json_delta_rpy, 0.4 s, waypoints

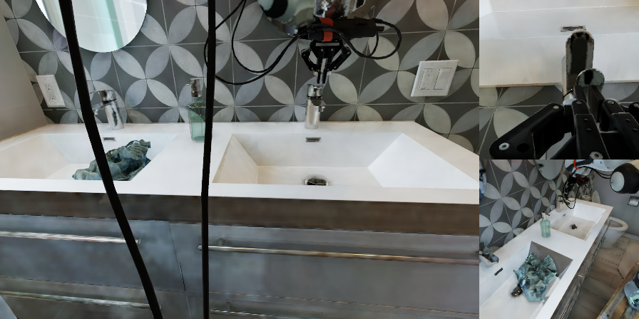R 774 -211 177, 34 8 -94, -23 97 0, 12. Camera 14 -273 272, 82 37 -44, 39 -92 -4

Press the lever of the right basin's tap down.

{"arm": {"position": {"x": -39.3, "y": -12.7, "z": 68.5}, "rotation": {"roll": 0.2, "pitch": -0.5, "yaw": 1.1}, "grip": 0.80}}
